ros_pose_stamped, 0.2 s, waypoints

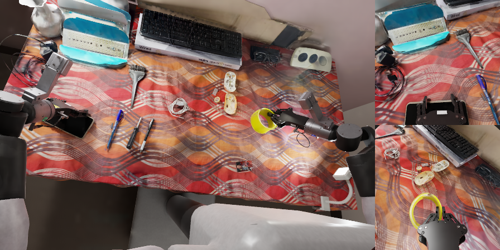R 431 -233 67, 46 52 -72, 79 -60 7, 9. L 328 498 19, 43 -13 -89, -29 -96 -1, 70. Camera 115 236 695, 30 -19 -93, 11 -97 23
right_pose: {position: {x: 0.4313, y: -0.2328, z: 0.0674}, orientation: {x: -0.825, y: -0.425, z: -0.348, w: 0.135}}
right_gripper: {position: 0.0089}
left_pose: {position: {x: 0.3277, y: 0.4984, z: 0.0187}, orientation: {x: 0.962, y: -0.144, z: 0.228, w: 0.031}}
left_gripper: {position: 0.0704}

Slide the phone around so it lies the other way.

right_pose: {position: {x: 0.4203, y: -0.1986, z: 0.0676}, orientation: {x: -0.754, y: -0.541, z: -0.330, w: 0.176}}
right_gripper: {position: 0.0000}
left_pose: {position: {x: 0.2900, y: 0.5045, z: 0.0168}, orientation: {x: 0.962, y: -0.152, z: 0.224, w: 0.034}}
